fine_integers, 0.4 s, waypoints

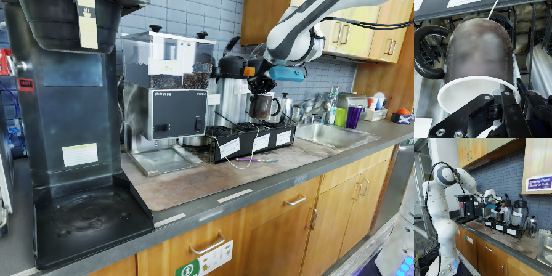R 601 -111 237, 50 -7 -86, 20 98 3, 11. Camera -32 623 345, 75 -60 -29, -61 -79 6
60064,-11061,23665,2696,26013,-281,1066

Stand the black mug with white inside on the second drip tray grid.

63430,-10628,23265,3073,26011,-354,3
